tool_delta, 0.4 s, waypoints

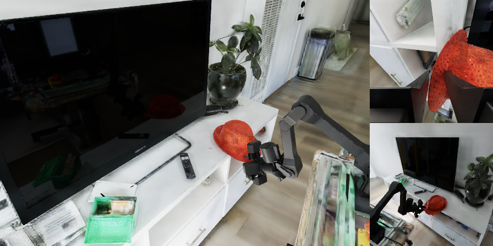R 295 741 867, -40 45 80, -22 -89 39, 24. Camera 944, 1 54 84, 100 -2 0

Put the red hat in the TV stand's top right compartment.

R500521495495500500498
